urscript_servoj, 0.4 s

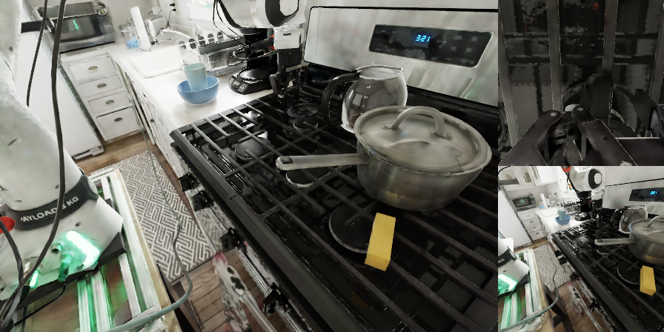R joints 1 34 10 -102 -8 136 106, 646 111 50, 0 -1 -100, 100 0 0, 50. Camera 147 -471 385, 37 69 -62, 83 -55 -11
servoj([0.0207, 0.5889, 0.1672, -1.7866, -0.1454, 2.3657, 1.8438])
rq_move(112)

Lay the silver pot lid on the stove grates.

servoj([0.0192, 0.5756, 0.1699, -1.7943, -0.1407, 2.3557, 1.8416])
rq_move(111)
